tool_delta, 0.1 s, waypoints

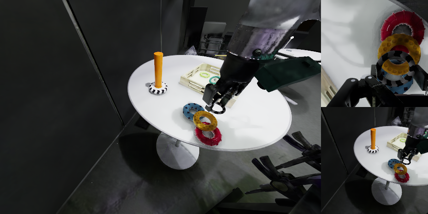R 192 241 240, 0 100 1, -93 0 -37, 60. Camera 346, 1 72 69, 100 -2 0

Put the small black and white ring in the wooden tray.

R500501497499501500485
